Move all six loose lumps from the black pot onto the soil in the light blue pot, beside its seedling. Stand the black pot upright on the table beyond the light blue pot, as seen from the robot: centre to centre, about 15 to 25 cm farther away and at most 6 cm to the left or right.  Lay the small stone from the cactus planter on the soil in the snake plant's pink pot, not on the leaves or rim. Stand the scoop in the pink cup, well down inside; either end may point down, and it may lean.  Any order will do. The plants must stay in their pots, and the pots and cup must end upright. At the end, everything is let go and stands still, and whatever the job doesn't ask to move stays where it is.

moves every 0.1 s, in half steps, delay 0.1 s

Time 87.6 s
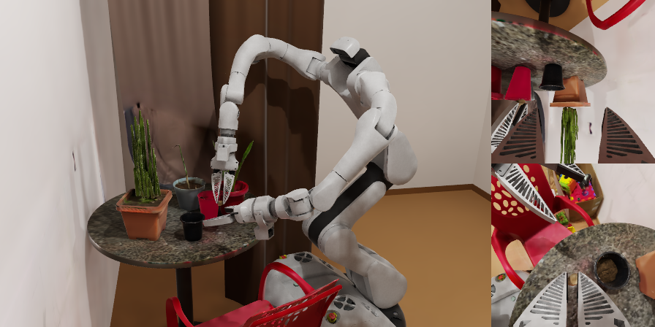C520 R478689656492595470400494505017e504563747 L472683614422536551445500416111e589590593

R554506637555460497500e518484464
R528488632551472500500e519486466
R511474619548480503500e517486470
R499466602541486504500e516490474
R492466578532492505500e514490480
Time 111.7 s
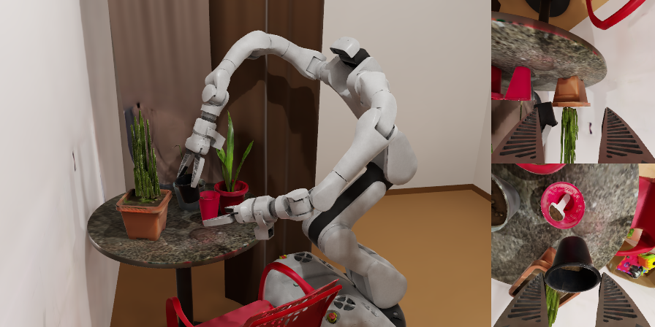C520 R441671663467591476556499417101e504558751 L472683614422536551445500416111e589590593

R480482518504506500500
R480480518505506498500
R480482520506510500500
R481486523506512500500
R483488523506512500500
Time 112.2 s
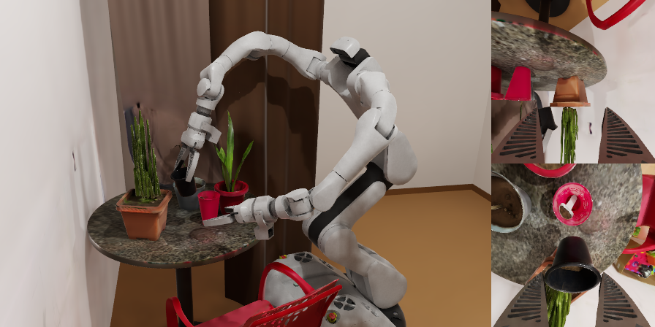C520 R437667668467593482550501414101e505559749 L472683614422536551445500416111e589590593

R480488525508512501500
R482488525508512501500
R480488525506512500500
R486492516504508501500
R487496517504508501500
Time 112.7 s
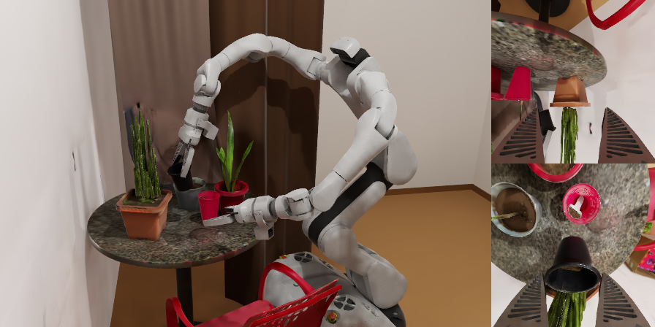C520 R434664673465593491541506409101e505561746 L472683614422536551445500416111e589590593

R485496522506512502500
R479494528506516502500
R480496527506514502500
R480496527508514503500
R487498519506510502500
